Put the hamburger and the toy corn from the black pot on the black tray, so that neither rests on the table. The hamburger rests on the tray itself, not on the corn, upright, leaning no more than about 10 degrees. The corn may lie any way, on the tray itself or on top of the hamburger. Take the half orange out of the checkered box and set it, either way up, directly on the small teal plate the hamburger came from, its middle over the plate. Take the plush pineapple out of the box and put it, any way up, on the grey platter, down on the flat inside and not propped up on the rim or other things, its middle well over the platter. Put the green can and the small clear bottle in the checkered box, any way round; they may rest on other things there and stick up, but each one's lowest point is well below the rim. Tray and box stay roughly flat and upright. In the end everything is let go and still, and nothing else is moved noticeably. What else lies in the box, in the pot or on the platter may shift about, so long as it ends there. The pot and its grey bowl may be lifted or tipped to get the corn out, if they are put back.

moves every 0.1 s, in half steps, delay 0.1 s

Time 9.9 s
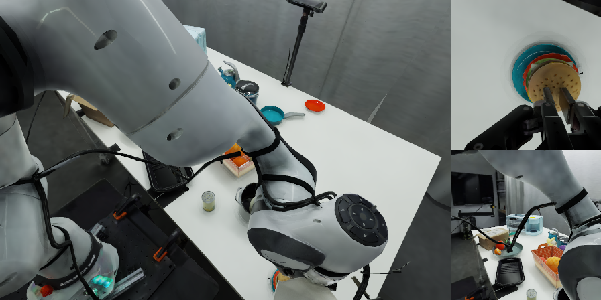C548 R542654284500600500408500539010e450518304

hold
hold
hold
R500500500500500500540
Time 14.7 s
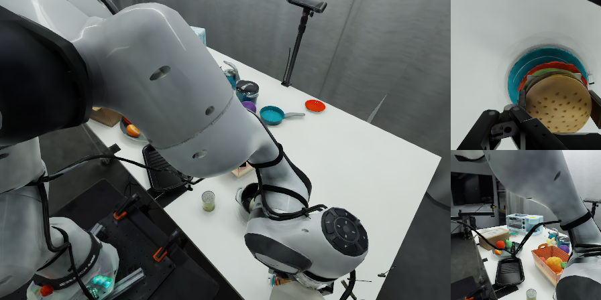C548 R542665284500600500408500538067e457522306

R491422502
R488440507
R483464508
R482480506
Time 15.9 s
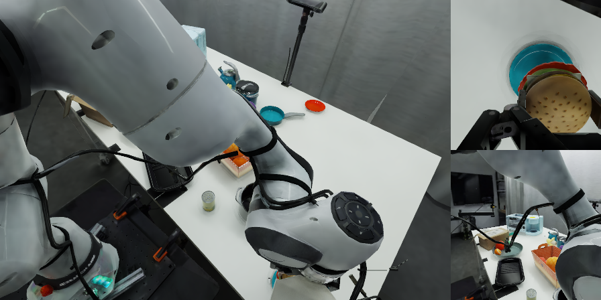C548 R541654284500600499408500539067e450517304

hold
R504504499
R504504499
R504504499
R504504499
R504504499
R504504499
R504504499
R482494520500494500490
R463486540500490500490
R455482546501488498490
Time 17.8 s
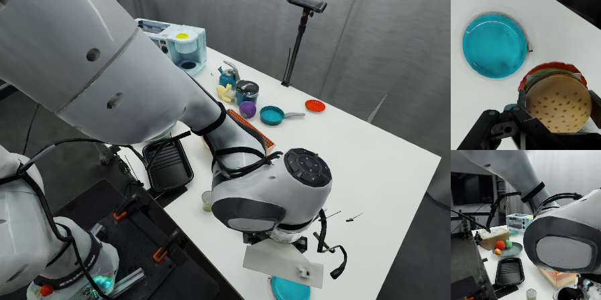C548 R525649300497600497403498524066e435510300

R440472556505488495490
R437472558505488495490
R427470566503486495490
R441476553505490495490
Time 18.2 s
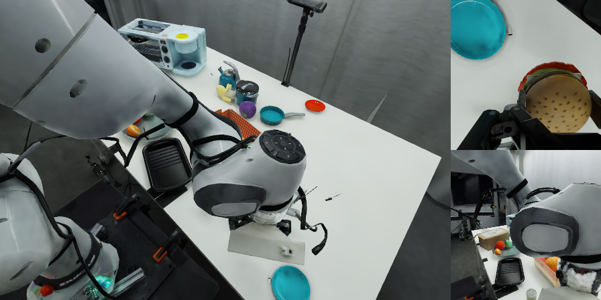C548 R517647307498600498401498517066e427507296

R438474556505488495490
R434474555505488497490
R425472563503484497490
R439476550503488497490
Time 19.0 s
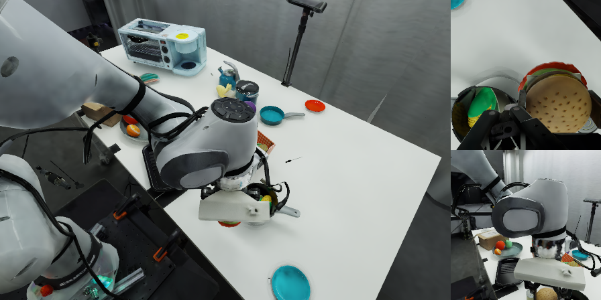C548 R501642323500600499400500503066e414505289

R437480552502488499490
R432482552502488499490
R425482559502484499490
R440484546502488499490
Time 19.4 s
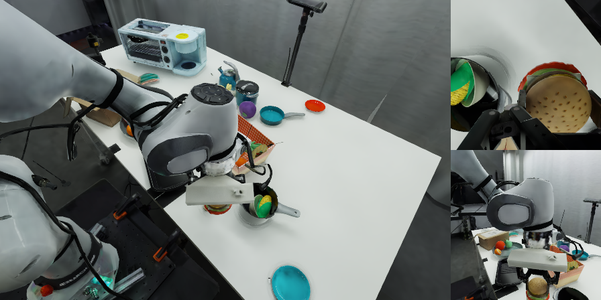C548 R493640331500600499400500496066e409505286

R438484548502488499490
R435484549502488499490
R426486559502486501490
R440488546502490501490
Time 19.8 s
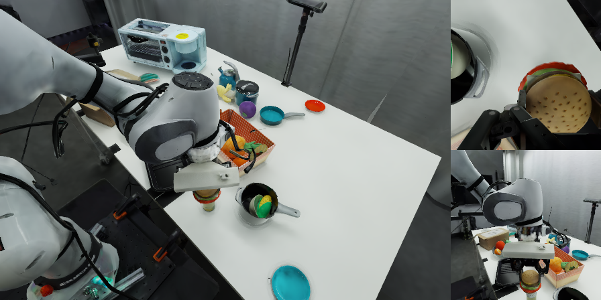C548 R485639339500600499401500488066e405506284

R437492550502490501490
R432494552504488501490
R424496563504486501490
R437496552504490501490
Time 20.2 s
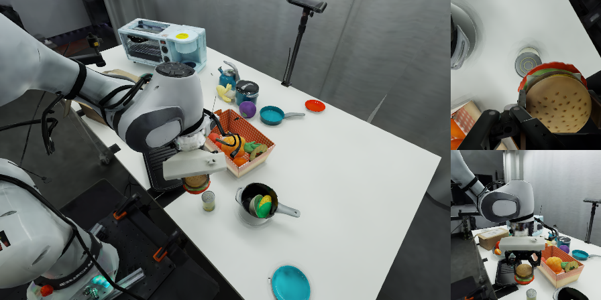C548 R477639346501600498402500481066e403506283

R434500553504490501490
R434504555504490501490
R425510563504488501490
R441508551504492501490
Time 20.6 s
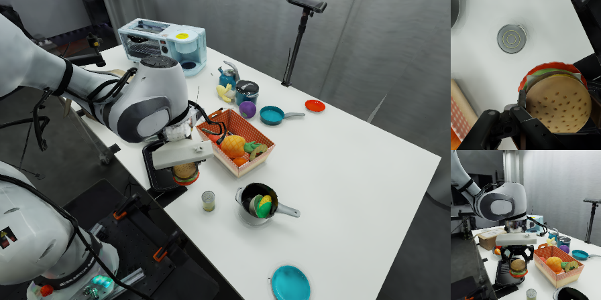C548 R468639354501600498403500474066e403506282

R443518551506490502490
R444530556506488502490
R438540562506486502490
R452536549504490501490
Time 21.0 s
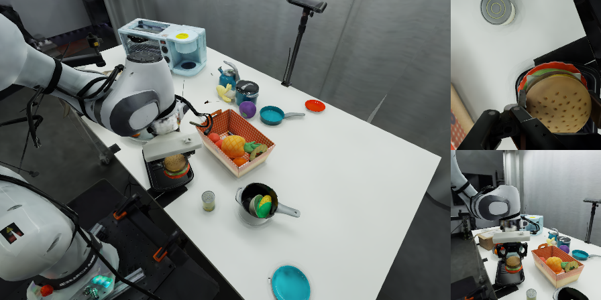C548 R460641361501600498406501467066e404506284

R457552545501490502490
R462564542503490503490
R462574544503490503490
R468564535501492502490
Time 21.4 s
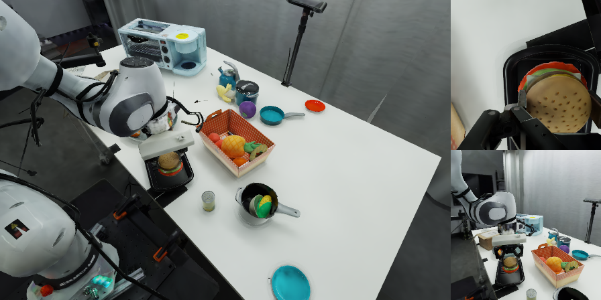C548 R453647367501600499408501461066e408505290

R479564524501492502490
R491558518
R498552516
R498546514
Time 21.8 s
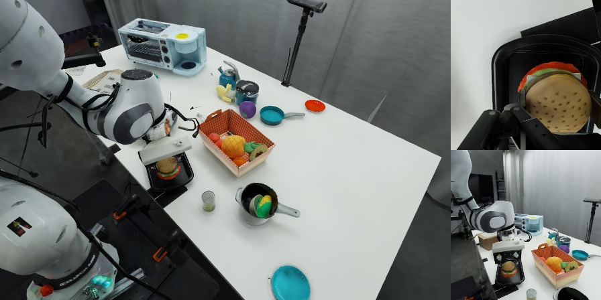C548 R450656369501600499410500457066e412505300

R498540514504496501490
R498532514
R500528515
R501526513
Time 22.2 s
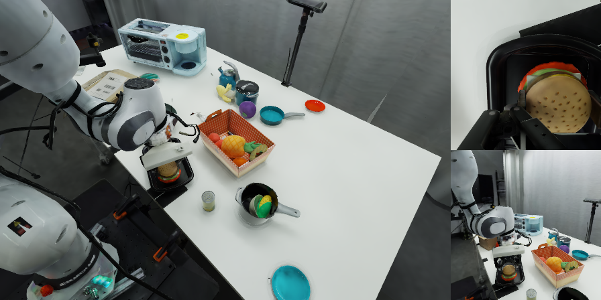C548 R449661369501600499410500456066e415506306

R501524513
R501524513
R501518513
R503512513
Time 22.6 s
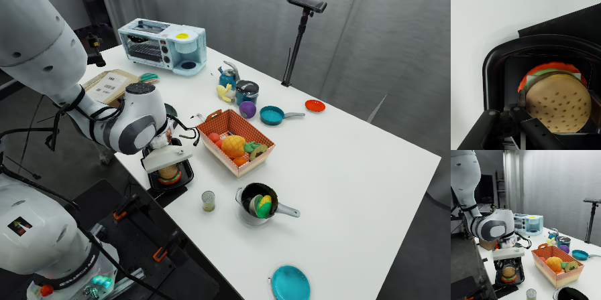C548 R449664369501600499410500456066e417507310

R502508515
R504504516
R502502515
R503502513
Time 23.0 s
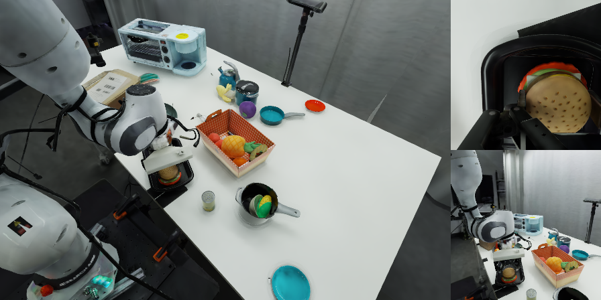C548 R449665369501600499410500456066e418507311

R501502511
R500504506
R501502504
hold
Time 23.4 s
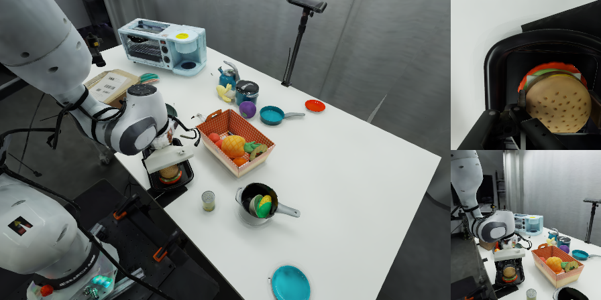C548 R449665371500600500410500455066e418507312

hold
hold
hold
R499502498498498499523
R499502498498498499523
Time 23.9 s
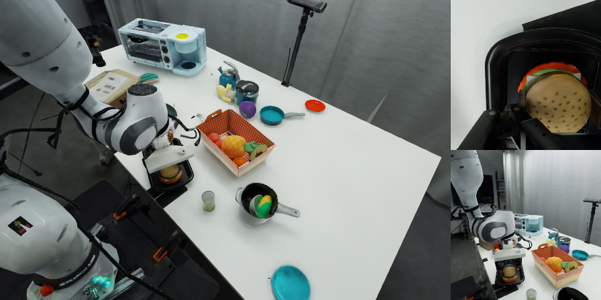C548 R450665371500600500411501455066e418508312

R499502498498498499523
R501500498500498500515
R502498499500500500506
R502496501
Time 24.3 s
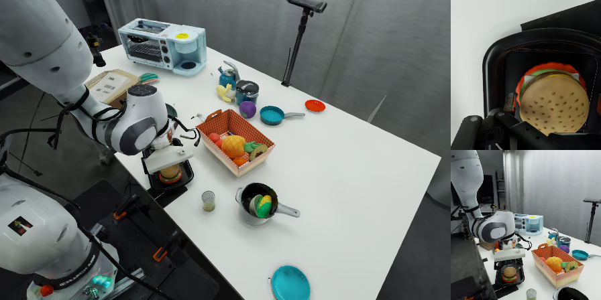C548 R449666371500600500411500455089e418508312

R502496501
R502498499
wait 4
R504460499500496500500
R508422500500494500500
R540390506500482500500
R574370511500474500500
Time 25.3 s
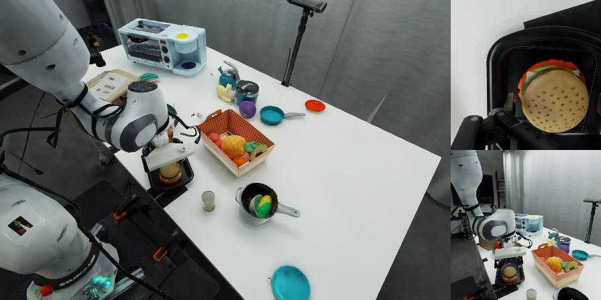C548 R450662372500600499412500453088e417507309

R593386510501470498478
R599412510500472500478
R593438508498474499481
R567466505496480501491
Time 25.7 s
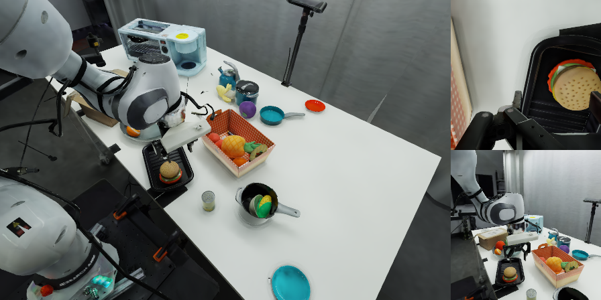C548 R463646375501600502419501442071e413505298

R568476508496480501500
R575480514496478501500
R589480517496476501500
R575486514494482500500
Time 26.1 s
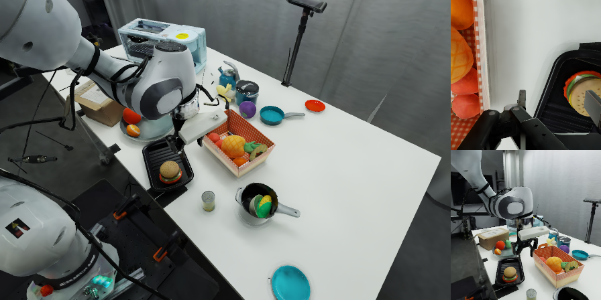C548 R473640376501600502425502434066e415505299

R579488515493482502500
R580490517495480503500
R589488522495476503500
R575492520497482503500
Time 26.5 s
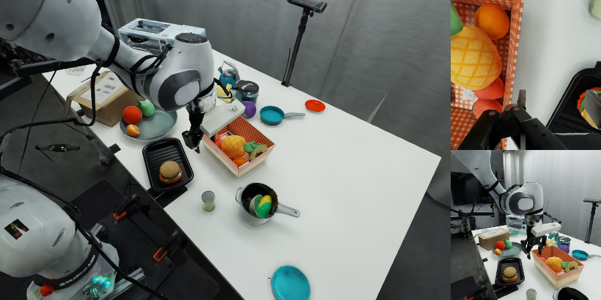C548 R485637378502600501432502427066e419506303

R577494522497482503500
R578494525497480505500
R586492527497478505500
R572494525497482505500
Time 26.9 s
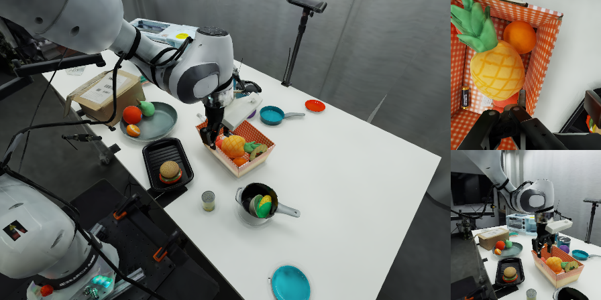C548 R496635380502600501440502420066e423508308

R576496526499482504500
R580498527498482506500
R584496528498480506500
R574498526498482506500
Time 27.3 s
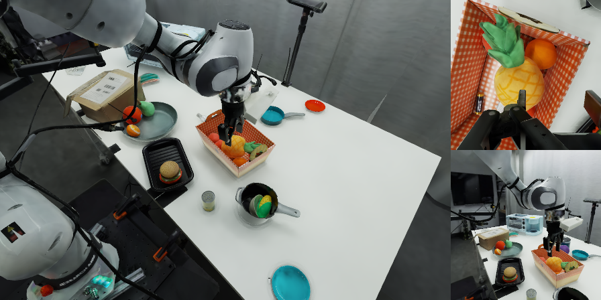C548 R508633383503600500448502415066e428510314

R568500526498484506500
R555502525498486506500
R550502523499488504500
R542502521499490504500
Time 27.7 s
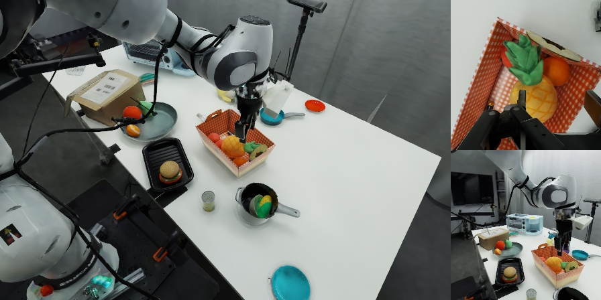C548 R518632385502600500455501411066e432513319

R534502519500492506500
R526502517500492506500
R523502516500494506500
R519504515500494506500
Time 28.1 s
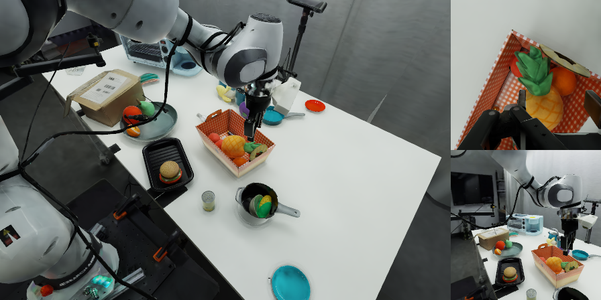C548 R523632386503600499458501409066e435515322

R516504517500494506500
R516504517501496504500
R512504516501496504500
R507504514503498505500
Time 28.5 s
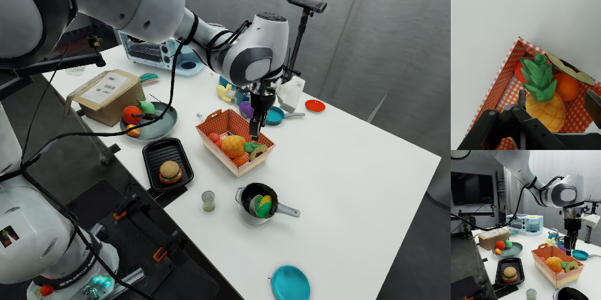C548 R526631386503600499461500408066e437516323

R501504511502498507500
R497504510502500507500
R496504509500500506500
R495504511
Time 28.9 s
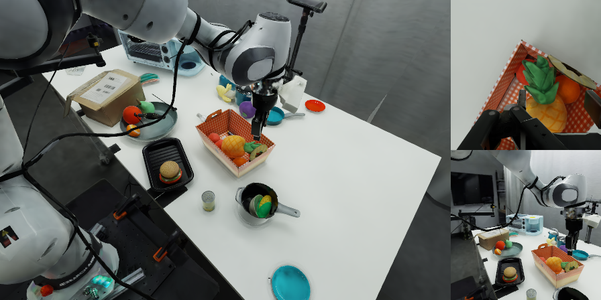C548 R528631387502600499462500408066e438517324

R495504511
R498504508
R499502504
hold
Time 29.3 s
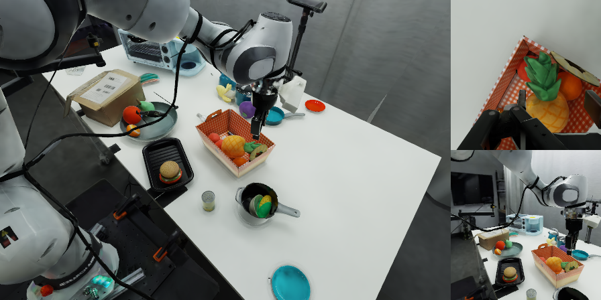C548 R527632388500600499462500408066e438517325

hold
hold
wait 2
R483504508502490501500
R469508515502482501500
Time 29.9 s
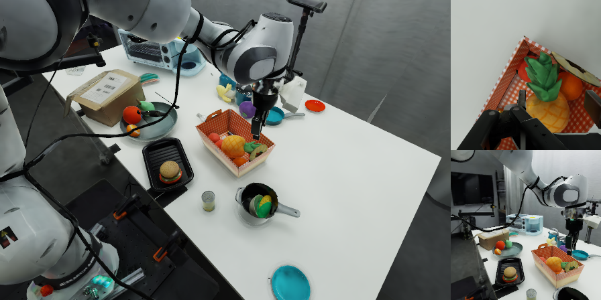C548 R527632388500600499462499407066e439517325

R467522516502482501500
R468536510501488498500
R479556501501494498500
R490572497
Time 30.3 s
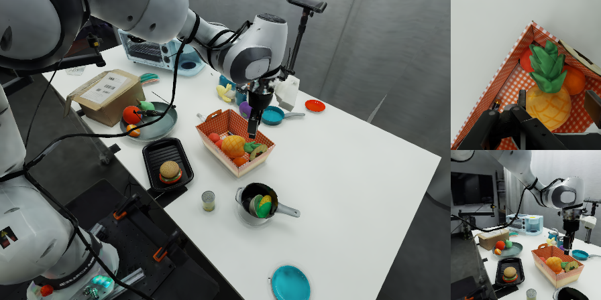C548 R523634391499600499469499405066e439518326

R497590495
R501602496
R501590498
R501578498
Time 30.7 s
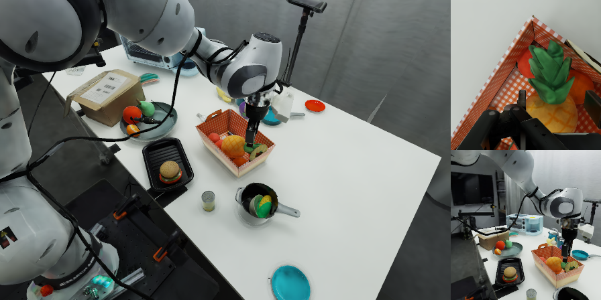C548 R522646391498600499470499405066e441521329

R501566498
R501548498
R501536498
R501522498
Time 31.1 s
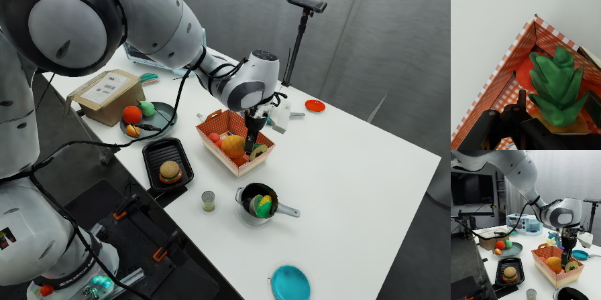C548 R523655391498600499470498405066e444524333

R500512500
R500506500
hold
hold
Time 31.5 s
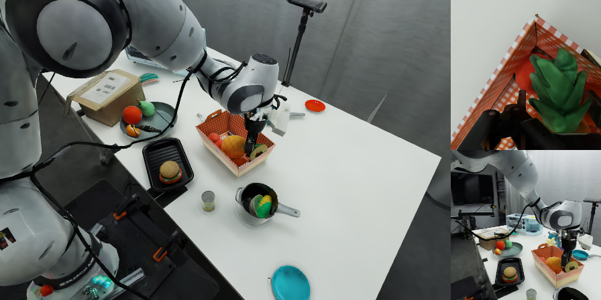C548 R523657391498600499470498405066e445525333

hold
R497504497503500497460
R495502497501500498460
R495500497501500498460
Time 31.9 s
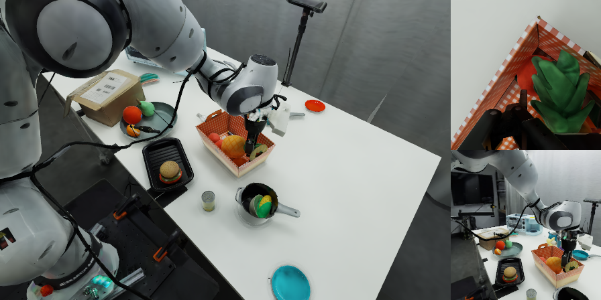C548 R523658391500600500470500405059e445525333

R495496497500498500460
R495496497500498500460
R495496497500500500460
R495496497500500500460
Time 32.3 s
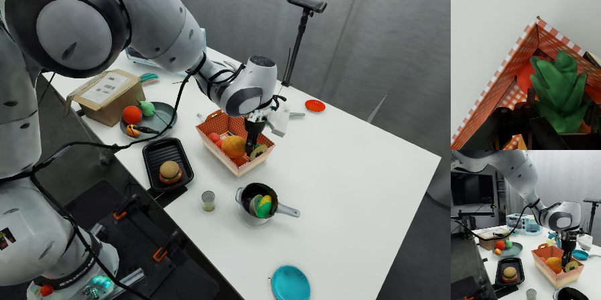C548 R523658391501600500470500405049e445525333

R495496497
R496496499
hold
hold
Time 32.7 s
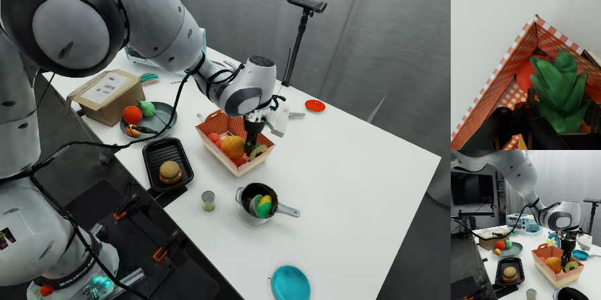C548 R523658390501600500470500405049e444524333

R500468500
R500438500
R501400498
R501370496
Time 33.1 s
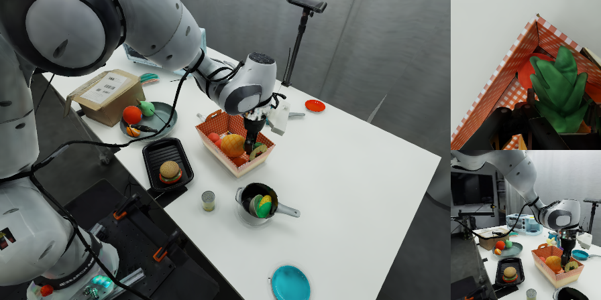C548 R522654391501600501470501404049e443523331

R502354494
R504350493
R508392492496504499490
R512438493494504498490
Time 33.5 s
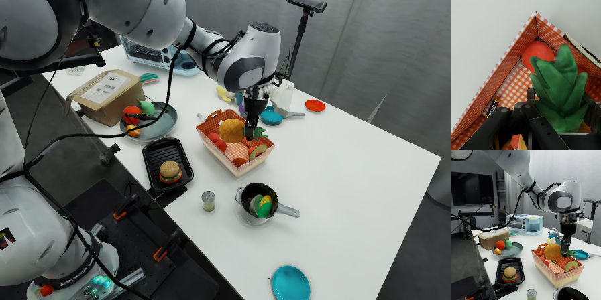C548 R521635391500600503472503404049e438517324

R514478493494504500490
R516500496492506500490
R518506496492506500490
R519504499492506498490
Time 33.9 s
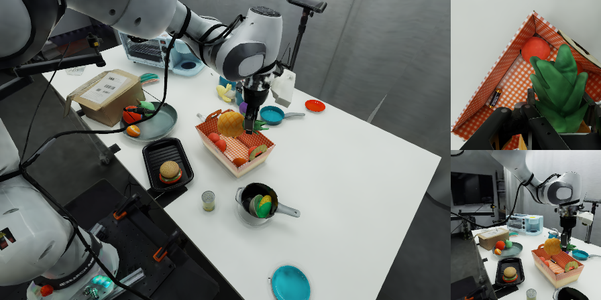C548 R520629390500600503472503404049e435514321

R518504501494504498490
R515502504
R511500507
R505500505
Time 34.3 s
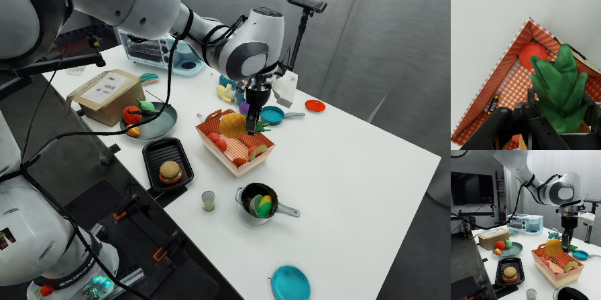C548 R522630390500600500470500404049e436515322

R501498504
hold
R496498499
R497498497
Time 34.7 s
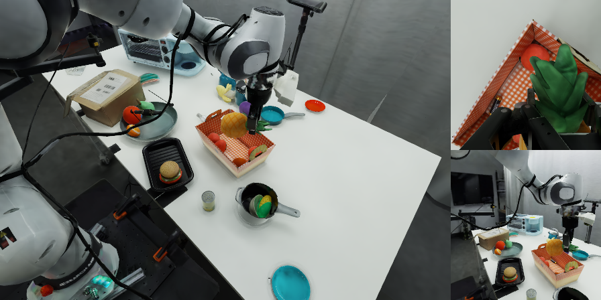C548 R523630391500600500470500405049e436516323

R497498497
R497498497
R497498497
R497498497
R497498497
R497498497
R479474503504512499490
R460450510506524500490
R433444518511532499490
R411446522511536499490
R404460520511534499490
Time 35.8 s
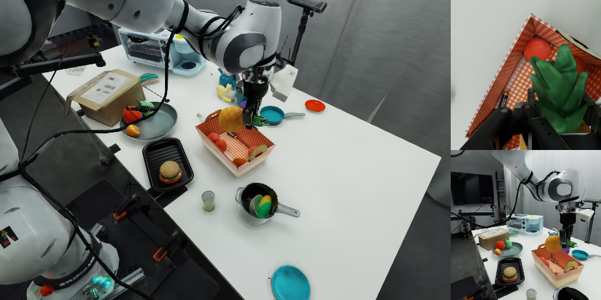C548 R521626393501600501462502407049e435514322

R399476521511536499490
R401488522513536497490
R409494522513536497490
R407500523514536495490
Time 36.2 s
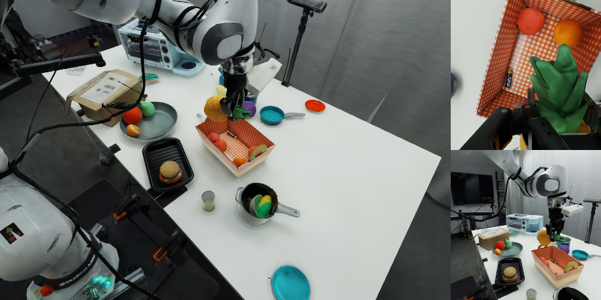C548 R506620398501600506444505417049e427510315

R407500525514536495490
R411502524512534495490
R408504526512536495490
R408506526514536495490
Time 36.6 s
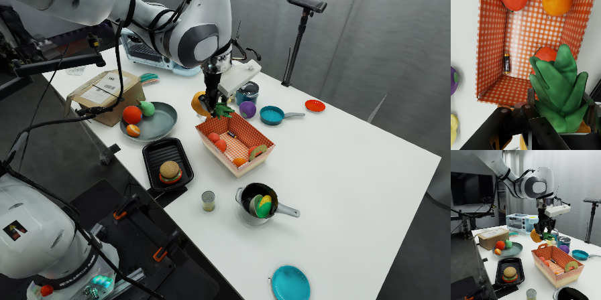C548 R492620402503600509431509429049e421508311

R413506525514536493490
R413510525514536493490
R411510524514536495490
R415510523514534495490
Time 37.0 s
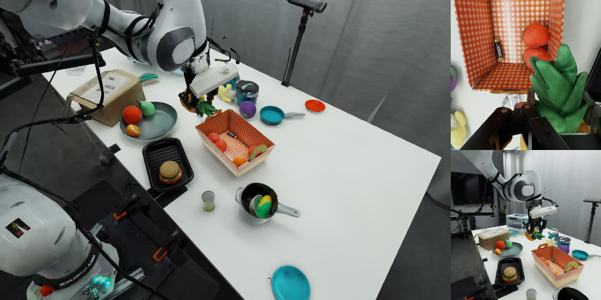C548 R479622407507599513419513443049e417507308

R415514525514536495490
R417516526514538495490
R419516524514536495490
R419520526514536495490
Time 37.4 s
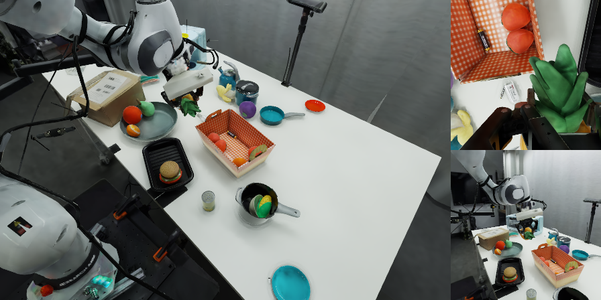C548 R466624411510598516410516459049e414506306

R416522528514536495490
R420522529514534495490
R420526531515534498490
R419530532515536498490
